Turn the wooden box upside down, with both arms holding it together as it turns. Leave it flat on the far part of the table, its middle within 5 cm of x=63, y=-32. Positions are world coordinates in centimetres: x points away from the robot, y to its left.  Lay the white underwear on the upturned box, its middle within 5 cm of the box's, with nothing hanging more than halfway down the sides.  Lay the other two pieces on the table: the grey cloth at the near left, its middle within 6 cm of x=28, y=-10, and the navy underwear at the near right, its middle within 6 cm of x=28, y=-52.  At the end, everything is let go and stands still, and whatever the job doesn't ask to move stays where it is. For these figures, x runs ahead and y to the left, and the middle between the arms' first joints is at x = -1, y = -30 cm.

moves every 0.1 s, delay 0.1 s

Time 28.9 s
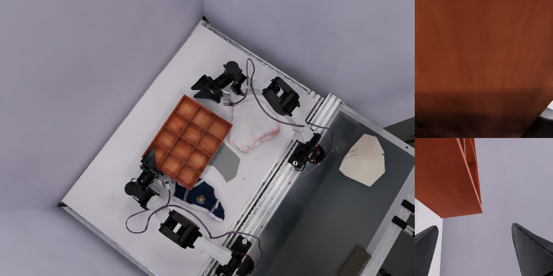C580 R476815355420499440494401509082 L433821292556502583500600498054

R500526495506491503500
R499526495506490504500
R500528496502492500500
R502531495498493497500
R503530495495495494500
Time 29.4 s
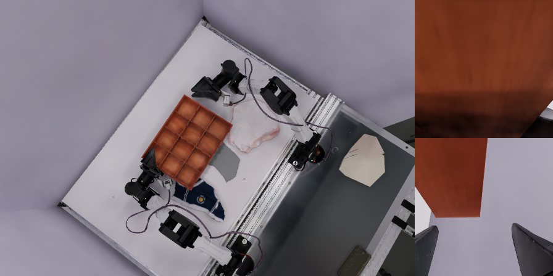C580 R475816355424499435505400495082 L433821292556502583500600498054

R502526496495495494500
R502526496494495494500
R502525496494495493500
R502524497494496493500
R502516498495498494500
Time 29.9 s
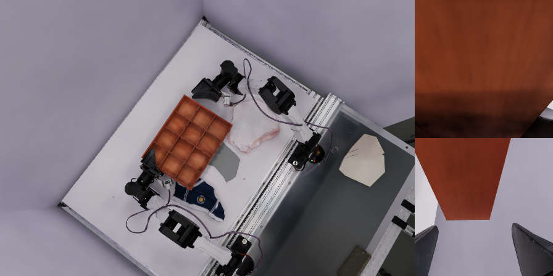C580 R475820354426500433504400496082 L433821292556502583500600498054

R501506499497499496500
hold
hold
R500497501
R500495501
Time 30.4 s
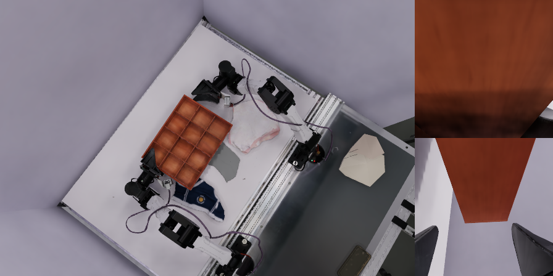C580 R476824354427501432499400500082 L433821292556502583500600498054

R500494501
R500494501
R500494501
R500494501
R500494500
R500494500
R500494500
R500494500
R500494500
R500495500
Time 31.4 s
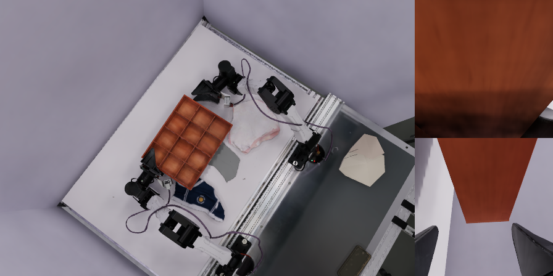C580 R476824354427501432498400501082 L433821292556502583500600498054

R500497500
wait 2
R500502500
R500502500
R497499496500498500500
R495495491500496501500
R492494487500494501500
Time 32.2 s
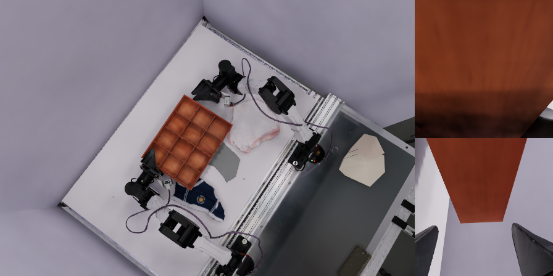C580 R476822354427501432500400499082 L433821292556502583500600498054

R490495485500494500500
R490498483499494499500
R491503482498494498500
R492506483498495498500
R493506485498495498500
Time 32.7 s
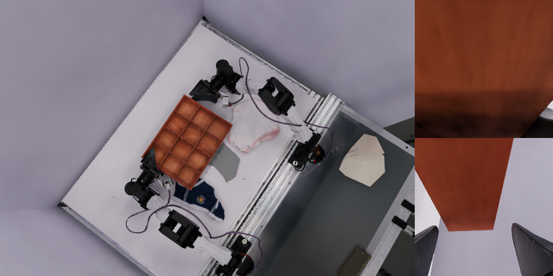C580 R473819351430500429502400498082 L433821292556502583500600498054

R493507486498496498500
R493508486498496498500
R494509487498496497500
R495510490498497497500
R496510492498497497500
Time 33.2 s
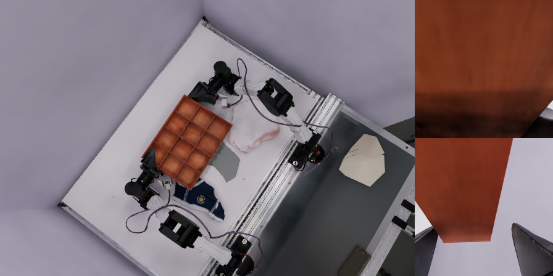C580 R472818349431500427503400497082 L433821292556502583500600498054

R497510493498498497500
R498510494498498497500
R498510493498498497500
R498508494498498498500
R498507495
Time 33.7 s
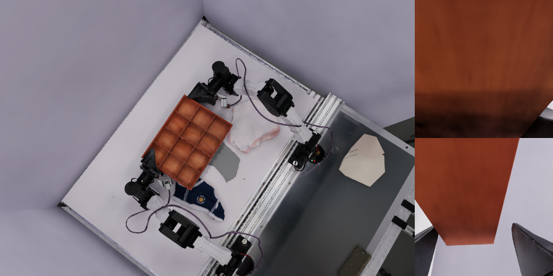C580 R471819348432500427501400498082 L433821292556502583500600498054

R499506497
R500506500
R501507501
R501507501
R501506501
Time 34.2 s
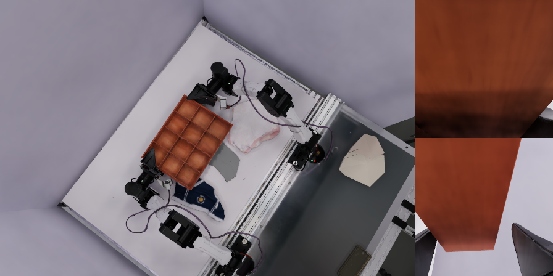C580 R471819347433500426501400499082 L433821292556502583500600498054

R501504501
R501502501
hold
R501502501
R501503501
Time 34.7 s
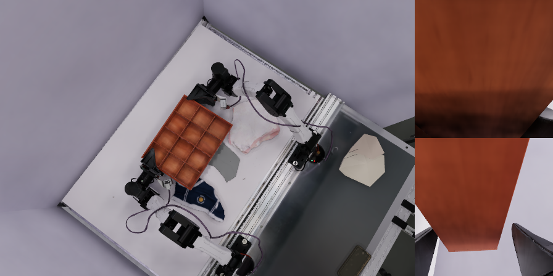C580 R470820347433500426501400499082 L433821292556502583500600498054

R501503500
R501503500
R501503499
R501502499
R501503499
R501502500
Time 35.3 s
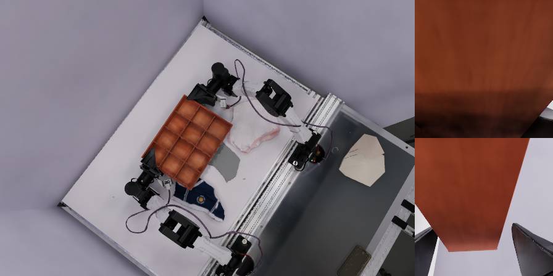C580 R471820347433500426501400499082 L433821292556502583500600498054

hold
hold
hold
R500501500500500500460
R500500500500500500460
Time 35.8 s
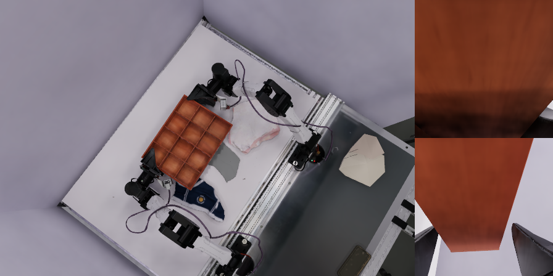C580 R471820346433500426500400499077 L433821292556502583500600498054

R500500500500500500460
R500500500500500500460
R500500500500500500460
R500500500500500500460
R500501500
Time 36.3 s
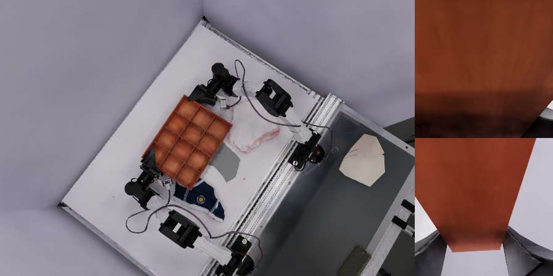C580 R471820346433500426500400500059 L433821292556502583500600498054

R500502500
R500502500499500499490 L500500500499500499490
R500503500498500497490 L500500500499500497490
R500503500494500493490 L500500500495500493490
R500503500491500489490 L500500500492500488490
R500502500487500484490 L500500500489500483490
R499501500484500480490 L500499500486500479490
R499499500480500476490 L499497500483499474490
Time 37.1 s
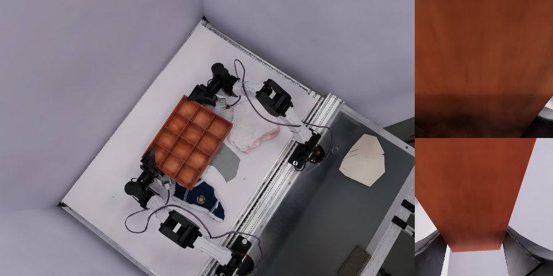C580 R471822346433501426491401507059 L433822292557502582509599492054

R499495501478500473490 L498495501480499470490
R498491502474500468490 L497492501476498465490
R497487502471500464490 L496490502473498461490
R497484502467500459490 L496489501469497455490
R497484502463501454490 L497489501465497450490
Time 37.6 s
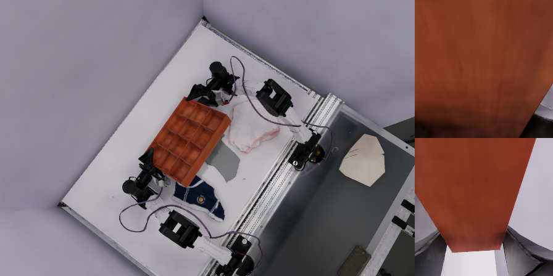C580 R472825346434502425458416534059 L434824292560502580542584467054

R497485502458501448490 L498490500461497444490
R497487501455501444490 L499493500458497440490
R498490501452501440490 L500497499455497436490
R499495500450502437490 L500503499453497433490
R500499500449502435490 L500511499452497431490
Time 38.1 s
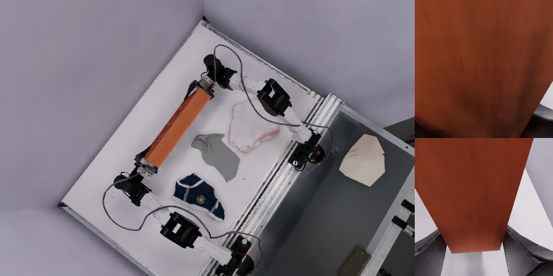C580 R472821346437502423424476561059 L433817292561502579577524441054

R500501500449503434490 L500515499452497431490
R499498500452503437490 L500515499454497434490
R498492502455503441490 L499512499457496438490
R496486503460503447490 L500508500462497445490
R495482504465503453490 L500505502466497450490
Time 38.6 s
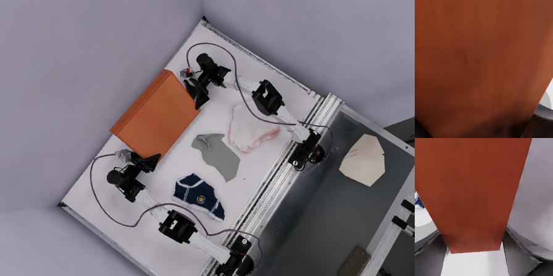C580 R473825343440501420445573542059 L432819292560500580555427459053

R495481505470503460490 L500503503472498458490
R495481505475504465490 L501502503476499464490
R494482506480504472490 L501502503481500471490
R493482506484504478490 L501502503485500476490
R492482507488504483490 L500502503489500482490
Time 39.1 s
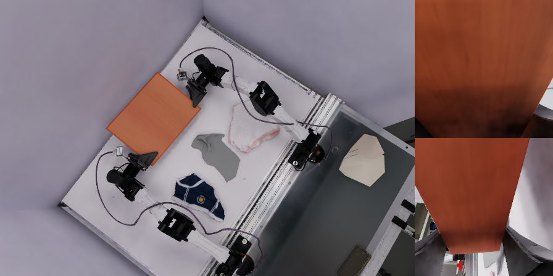C580 R474824343441499419489599507059 L432820292558500581510401492053

R491482507491504487490 L501502503492500486490
R491483508497504494490 L501503503497501494490
R491485507502504500490 L502504502
R492487506505504504490 L502506501504501504490
R493489506506503506490 L503507501506502506490
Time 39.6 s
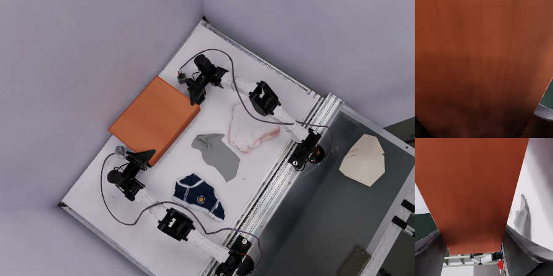C580 R473822343440499420506600494059 L431819292557499582492400505052

R493489505507503507490 L503508501506502507490
R494489505507503508490 L504507500507502508490
R495490505507503507490 L504508500506502508490
R495491504506503506490 L504508500505502506490
R496492503504503503490 L505509499503502504490
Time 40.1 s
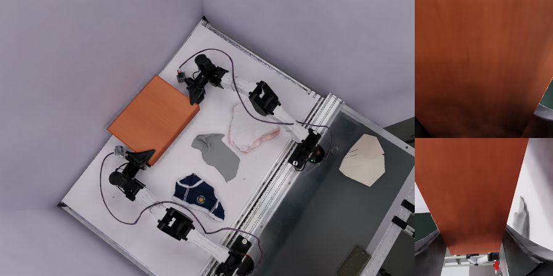C580 R473822344440499420503600497059 L431818293557499582495400502052

R497491503502503502490 L505508499502502502490
R497491502 L504508499
R497491502 L504507499
R497490502 L504506499
R497488502 L504503499
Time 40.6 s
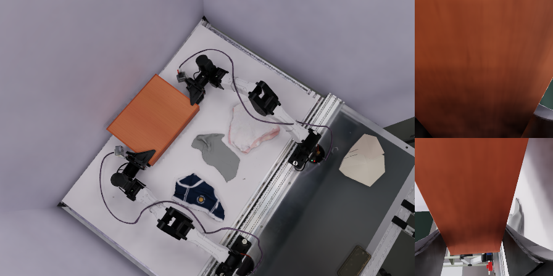C580 R473823344440499420500600499059 L431820293557498582498400500052

R497487502 L504502499
R497488502 L504502499
R498488502 L504502499
R498489502 L504502499
R499491501 L504503499
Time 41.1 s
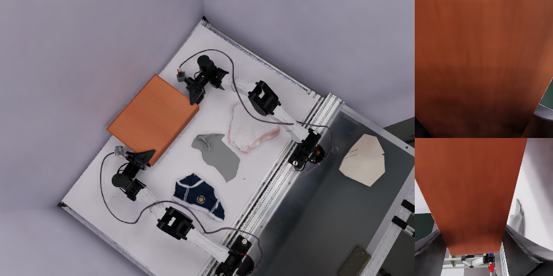C580 R472822344439500421501600499059 L431819293556498583497400500052

R499492500 L504504498
R500494499 L504504498
R501496499 L504505497
R502496498 L504505497500503500490
R502497497 L504505497499503500490
